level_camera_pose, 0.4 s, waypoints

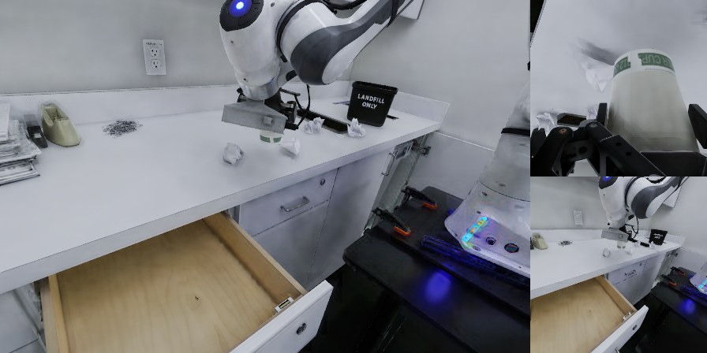R 39 214 680, 23 70 68, -95 1 31, 76. Camera 327, 5 49 87, 99 -10 0
R510553420523570568405501531076

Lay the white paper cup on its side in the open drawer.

R505544385487571570402501481076
